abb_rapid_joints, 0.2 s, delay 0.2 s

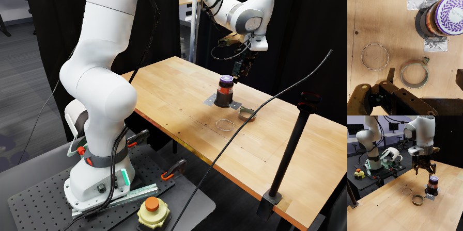R joints 8 22 -9 -106 12 128 69, 632 17 179, -1 11 -99, 97 22 1, 88. Camera -192 -560 674, 50 64 -58, 78 -62 0
MoveAbsJ [7.7,21.9,-9.0,-106.3,12.1,127.7,68.5], vmax, fine, tool0;
g_MoveTo 87.6;

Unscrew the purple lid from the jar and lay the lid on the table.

MoveAbsJ [16.4,26.8,-11.1,-100.7,6.7,128.2,93.1], vmax, fine, tool0;
g_MoveTo 87.2;
